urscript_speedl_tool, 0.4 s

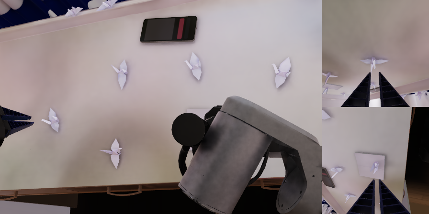R -94 630 159, -12 95 29, -12 28 -95, 10. L -579 657 258, 36 91 22, -56 2 83, 18. Camera 726, -29 89 35, 95 31 0

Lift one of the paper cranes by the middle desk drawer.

speedl(in_tool([-0.157, -0.077, -0.008, -0.16, -0.65, -0.05]), a=5) # right
rq_move(140) # right
speedl(in_tool([0.000, 0.000, 0.000, 0.00, 0.00, 0.00]), a=5) # left
rq_move(212) # left
